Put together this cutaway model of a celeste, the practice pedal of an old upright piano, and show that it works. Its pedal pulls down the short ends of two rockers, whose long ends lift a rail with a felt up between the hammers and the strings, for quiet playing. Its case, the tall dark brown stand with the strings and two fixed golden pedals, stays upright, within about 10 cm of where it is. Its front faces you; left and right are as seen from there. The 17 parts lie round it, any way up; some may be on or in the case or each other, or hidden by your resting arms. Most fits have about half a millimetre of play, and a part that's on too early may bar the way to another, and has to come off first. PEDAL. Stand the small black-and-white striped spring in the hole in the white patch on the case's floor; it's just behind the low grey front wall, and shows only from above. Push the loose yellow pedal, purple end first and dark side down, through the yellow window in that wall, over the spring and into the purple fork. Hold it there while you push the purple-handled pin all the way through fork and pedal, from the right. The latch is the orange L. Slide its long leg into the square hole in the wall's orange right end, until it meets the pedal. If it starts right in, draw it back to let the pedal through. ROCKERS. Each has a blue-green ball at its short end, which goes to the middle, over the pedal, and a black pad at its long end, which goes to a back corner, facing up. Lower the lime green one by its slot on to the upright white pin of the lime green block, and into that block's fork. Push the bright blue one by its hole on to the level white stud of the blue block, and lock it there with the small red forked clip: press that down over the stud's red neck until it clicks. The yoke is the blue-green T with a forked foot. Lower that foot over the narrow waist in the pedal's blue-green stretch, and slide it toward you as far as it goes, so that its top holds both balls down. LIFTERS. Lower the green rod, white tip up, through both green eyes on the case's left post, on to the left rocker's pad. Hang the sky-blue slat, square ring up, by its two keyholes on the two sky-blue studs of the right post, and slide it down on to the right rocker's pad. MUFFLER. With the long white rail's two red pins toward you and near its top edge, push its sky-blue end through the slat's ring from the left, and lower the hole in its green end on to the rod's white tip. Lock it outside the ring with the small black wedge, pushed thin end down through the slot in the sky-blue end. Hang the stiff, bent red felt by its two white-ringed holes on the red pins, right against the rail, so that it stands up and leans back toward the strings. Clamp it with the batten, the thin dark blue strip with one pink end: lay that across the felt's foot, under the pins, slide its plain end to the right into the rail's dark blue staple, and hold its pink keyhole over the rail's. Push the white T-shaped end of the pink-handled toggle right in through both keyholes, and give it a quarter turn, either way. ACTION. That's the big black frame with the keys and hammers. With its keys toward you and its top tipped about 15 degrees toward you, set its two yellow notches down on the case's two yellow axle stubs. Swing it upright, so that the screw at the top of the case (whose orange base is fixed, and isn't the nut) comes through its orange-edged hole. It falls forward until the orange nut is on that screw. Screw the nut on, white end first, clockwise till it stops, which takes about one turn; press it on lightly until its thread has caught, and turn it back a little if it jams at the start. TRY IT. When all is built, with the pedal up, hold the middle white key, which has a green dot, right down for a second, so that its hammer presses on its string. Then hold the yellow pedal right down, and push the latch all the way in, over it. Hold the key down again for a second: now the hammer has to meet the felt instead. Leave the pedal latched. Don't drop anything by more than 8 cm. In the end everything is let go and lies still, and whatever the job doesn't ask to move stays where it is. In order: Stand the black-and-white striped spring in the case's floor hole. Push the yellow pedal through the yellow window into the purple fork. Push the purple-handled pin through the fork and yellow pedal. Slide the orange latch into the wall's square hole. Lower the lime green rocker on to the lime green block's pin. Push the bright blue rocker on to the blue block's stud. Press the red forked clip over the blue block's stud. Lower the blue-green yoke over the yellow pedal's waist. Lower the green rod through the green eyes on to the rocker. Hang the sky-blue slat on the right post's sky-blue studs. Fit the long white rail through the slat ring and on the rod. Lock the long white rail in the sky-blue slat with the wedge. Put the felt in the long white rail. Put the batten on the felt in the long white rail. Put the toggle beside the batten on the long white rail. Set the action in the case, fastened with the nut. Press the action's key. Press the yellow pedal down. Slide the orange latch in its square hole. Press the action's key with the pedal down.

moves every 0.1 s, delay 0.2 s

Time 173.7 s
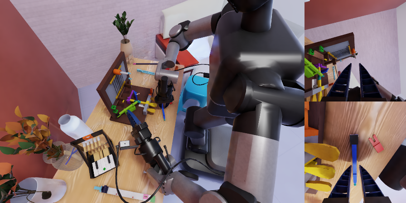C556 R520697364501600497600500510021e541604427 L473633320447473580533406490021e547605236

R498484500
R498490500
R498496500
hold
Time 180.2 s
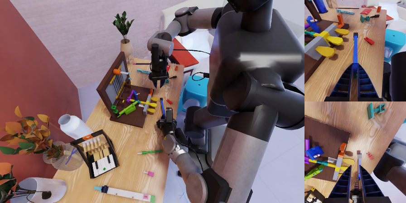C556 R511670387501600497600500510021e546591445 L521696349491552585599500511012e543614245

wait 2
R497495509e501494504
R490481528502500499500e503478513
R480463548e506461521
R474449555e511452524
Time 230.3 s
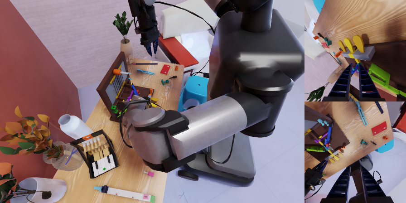C556 R503623413514599501571489570026e547543445 L489679356511581558447554434017e504579270

L497517440482486489500e507503484
L497515439482486490500e507503484
L497512439482485491500e507502486
L497510440482485493500e507502487
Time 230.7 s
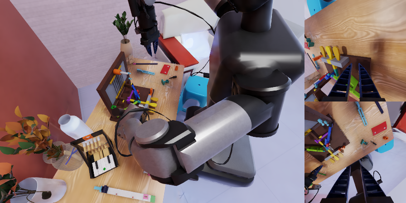C556 R503623413514599501571489570026e547543445 L488686332517591539471542414017e507580264

L497508443483485494500e507501488
L498506447484486495500e506501489
L498503451485487497500e506501490
L498502458487489498500e505500492
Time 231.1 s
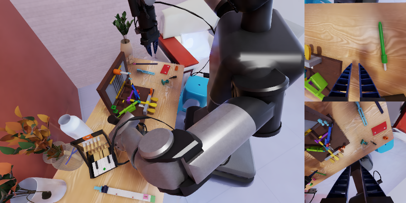C556 R503623413514599501571489570026e547543445 L487690310520596521492523403017e509581259

L499501467490491498500e504500494
L499500476493493499500e503501496
L499500486496496499500e502500497
L500500494e501500499
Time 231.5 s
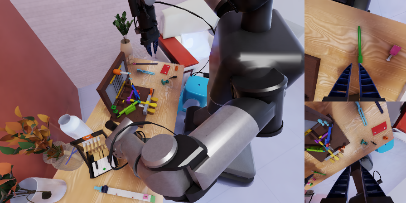C556 R503623413514599501571489570026e547543445 L487691293522597506508504400017e511581256

hold
hold
hold
hold
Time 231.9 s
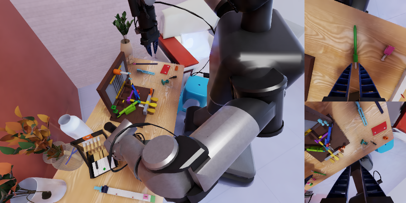C556 R503623413514599501571489570026e547543445 L487691289523597503511500401017e511581255

R500502500500499500500e499501500
R499508502500496499500e497504499
R498517505500492498500e494509499
R498526508500490497500e492514499
R500533509499487496500e491519499
R501539511499484495500e490523499
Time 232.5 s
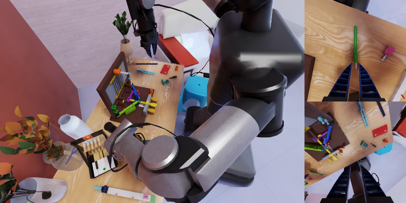C556 R502627414515599503564488576026e545545444 L487691289523597503511501401017e511581255

R503545512499482495500e490526498
R506549512498480494500e490529497
R510552513498478493500e491531497
R513554513498478493500e492533496
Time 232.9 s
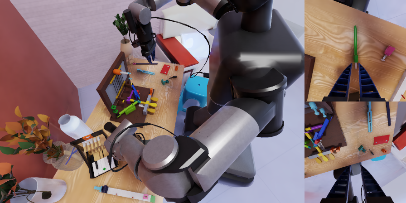C556 R502643418520598506541486590026e541554443 L487691289523597503511501401017e511581255

R516555512497478492500e494535496
R519553511496477491500e496535496
R521551510496478492500e498534496
R522547509496480492500e500531496
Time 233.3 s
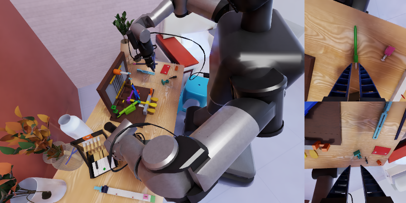C556 R507664423527596510506488599026e538567441 L487691289523597503511501401017e511581255

R523543508496482492500e501529496
R521537506496484494500e502525496
R519530504497487495500e503521497
R515521503498491496500e502516497
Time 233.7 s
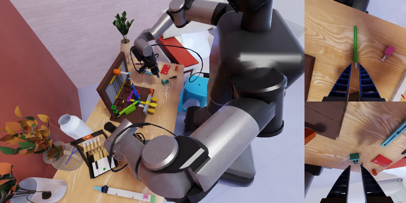C556 R515682426533594513475495597026e538579439 L487691289523597503511501401017e511581255

R509513502498495497500e501510498
R504506502e501505499
R502502501
hold
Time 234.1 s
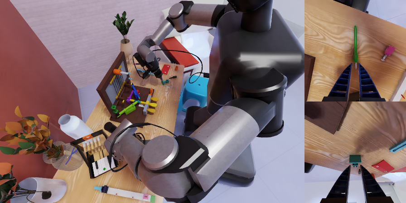C556 R519689427536592514464500593026e538584439 L487691289523597503511501401017e511581255

hold
hold
R502506501500500500532
R504512502500500500532
R506515502500500500520
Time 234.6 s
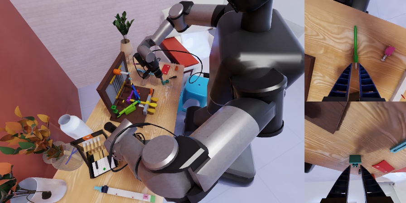C556 R520689427536592514464500593032e539585439 L487691289523597503511501401017e511581255

R506514502
R506513502
R504511502
R504510502
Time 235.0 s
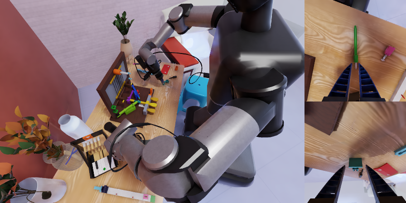C556 R521694428536592514464500593057e539587438 L487691289523597503511501401017e511581255

R504509502
R505509502
R504508502
R503506502
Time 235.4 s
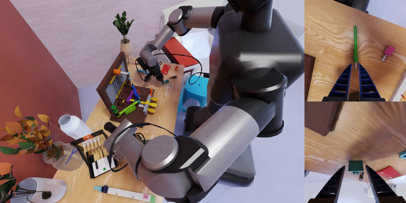C556 R522698428536592514464500593057e540590438 L487691289523597503511501401017e511581255

R502503502501501500460
R501501501501501500460
R500501500500500499460
R501501500500500499460
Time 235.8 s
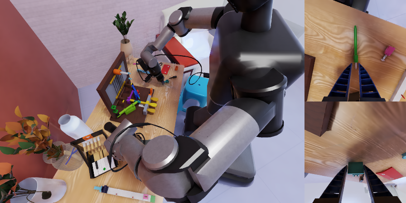C556 R523700429536592514465499594043e540591437 L487691289523597503511501401017e511581255

R501501500500500500460
R501501500500500500460
R501495500
R500489500
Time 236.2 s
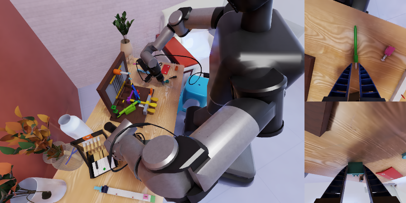C556 R523700429536592514465499594041e540591437 L487691289523597503511501401017e511581255

R499484501
R498483501
R498488500
R498493499
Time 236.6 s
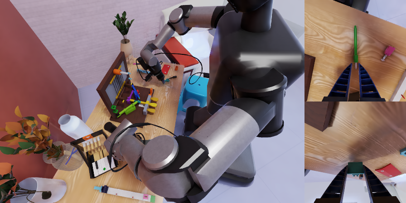C556 R524697429537592514465499594041e540589439 L487691289523597503511501401017e511581255

R499497499
R499497499
R498498500
R498498500
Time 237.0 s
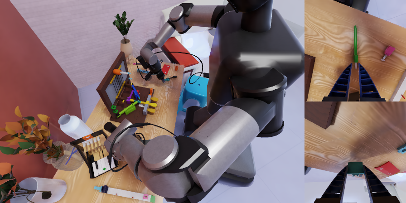C556 R524695429536592514465499594041e540587440 L487691289523597503511501401017e511581255

R499498500
hold
hold
hold
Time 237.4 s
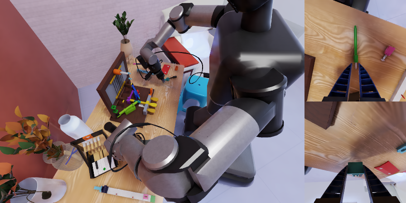C556 R524694429536592514465499594041e540586440 L487691289523597503511501401017e511581255

hold
R497495498500501503490
R495490496499501506490
R494487495499501507490
R495487495499501507490
R494487494499501507490
